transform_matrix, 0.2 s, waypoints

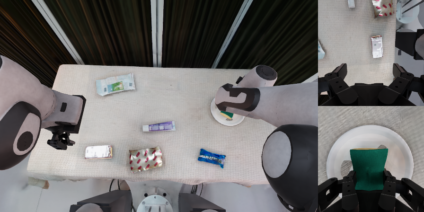R 525 -371 31, 0 1 -100, -48 -88 0, 44. L 322 241 315, -2 0 -100, -100 1 2, 85. Camera 194 -34 859, 37 2 -93, 4 -100 0
right matrix: 0.878 -0.479 -0.003 0.525 -0.479 -0.878 0.005 -0.371 -0.005 -0.003 -1.000 0.031; gripper: 0.044
left matrix: -0.015 -1.000 -0.016 0.322 -1.000 0.015 0.004 0.241 -0.004 0.016 -1.000 0.315; gripper: 0.085

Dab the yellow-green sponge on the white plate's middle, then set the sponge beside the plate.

right matrix: 0.878 -0.479 -0.005 0.526 -0.479 -0.878 0.004 -0.371 -0.007 -0.001 -1.000 0.015; gripper: 0.004
